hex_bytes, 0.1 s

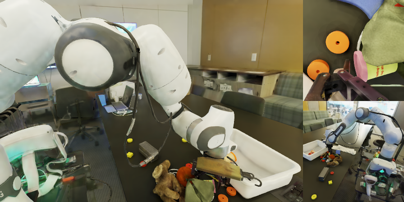R 205 529 485, -8 100 2, -94 -8 34, 74. Camera 552, -2 30 95, 100 6 0

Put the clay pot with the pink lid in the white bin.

8007EE80881480A7FB1D9
